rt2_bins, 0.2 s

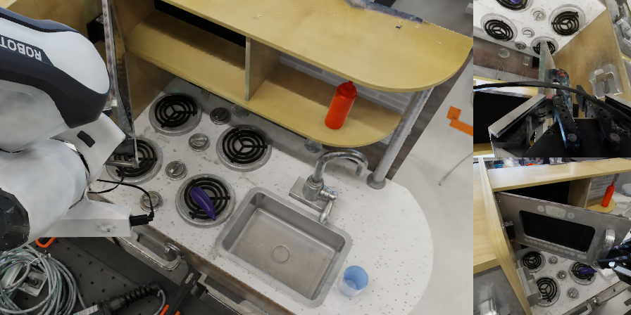R 435 102 317, 60 42 -68, -57 82 0, 26. Camera 215 -306 897, 44 30 -84, 56 -83 0

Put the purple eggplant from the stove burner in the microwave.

0 119 115 126 128 128 129 179
